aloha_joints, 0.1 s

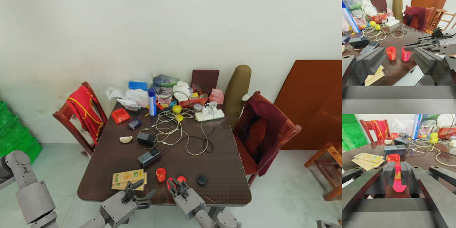R joints 105 -94 -139 -76 -47 37 70, 472 -5 94, 78 46 -43, 51 -86 -1, 11. L joints 45 70 41 -109 43 87 -121, 414 104 172, 68 -57 -45, -64 -77 0, 60. Torso joints 88. Base. Camera 105 -1 900, 73 0 -68, -1 -100 0
[0.778, 1.225, 0.708, -1.902, 0.752, 1.520, -2.112, 0.81, 1.830, -1.635, -2.422, -1.332, -0.820, 0.647, 1.230, 0.15, 0.088, 0.000, 0.000, 0.000]

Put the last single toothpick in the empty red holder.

[0.778, 1.225, 0.708, -1.901, 0.752, 1.520, -2.112, 0.83, 1.835, -1.609, -2.408, -1.419, -0.655, 0.700, 1.044, 0.16, 0.088, 0.000, 0.000, 0.000]
